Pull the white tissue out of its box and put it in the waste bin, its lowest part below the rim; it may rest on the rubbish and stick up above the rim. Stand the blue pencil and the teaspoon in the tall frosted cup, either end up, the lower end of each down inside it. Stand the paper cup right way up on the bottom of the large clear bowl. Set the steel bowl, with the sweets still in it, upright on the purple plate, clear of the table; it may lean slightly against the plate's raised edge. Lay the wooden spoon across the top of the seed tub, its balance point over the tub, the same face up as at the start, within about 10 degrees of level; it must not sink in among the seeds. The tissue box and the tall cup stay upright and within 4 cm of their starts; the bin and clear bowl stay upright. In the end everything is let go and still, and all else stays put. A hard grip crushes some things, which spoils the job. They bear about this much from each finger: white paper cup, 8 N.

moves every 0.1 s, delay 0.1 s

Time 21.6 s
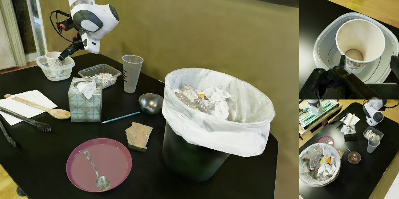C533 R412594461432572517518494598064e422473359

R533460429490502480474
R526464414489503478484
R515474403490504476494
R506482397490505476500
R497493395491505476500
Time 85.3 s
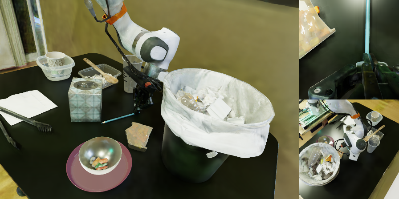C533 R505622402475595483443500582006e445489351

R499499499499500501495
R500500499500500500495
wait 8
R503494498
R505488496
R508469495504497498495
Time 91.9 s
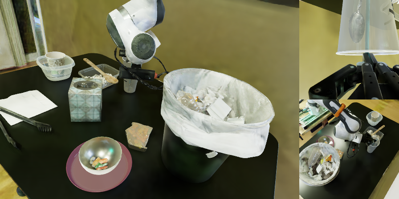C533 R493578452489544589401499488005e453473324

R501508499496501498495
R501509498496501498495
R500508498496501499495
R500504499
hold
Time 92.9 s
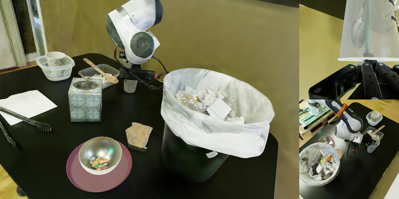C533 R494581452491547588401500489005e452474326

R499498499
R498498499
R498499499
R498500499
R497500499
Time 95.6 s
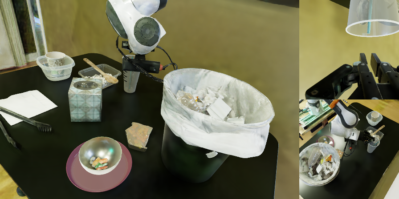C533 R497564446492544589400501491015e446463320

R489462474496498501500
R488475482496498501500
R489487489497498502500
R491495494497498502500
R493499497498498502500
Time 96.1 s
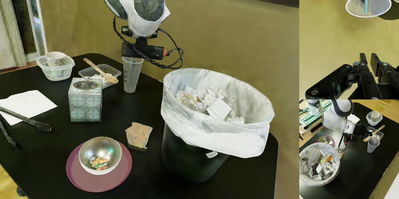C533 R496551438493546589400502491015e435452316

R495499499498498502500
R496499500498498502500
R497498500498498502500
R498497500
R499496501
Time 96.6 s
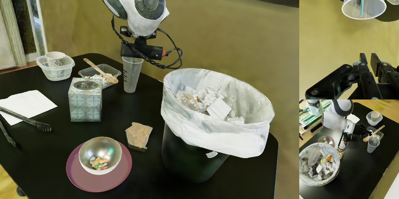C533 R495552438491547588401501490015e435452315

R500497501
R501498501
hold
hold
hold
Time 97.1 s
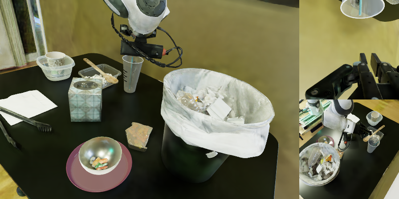C533 R495551438490547587401500489015e434451315

hold
hold
hold
hold
hold
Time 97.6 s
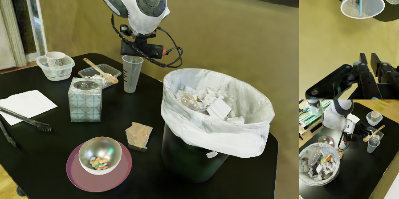C533 R495551438490547587401500489015e434451315

hold
hold
hold
hold
hold
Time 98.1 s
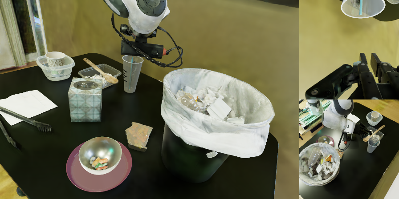C533 R495551438491547588401500489015e434451315

done
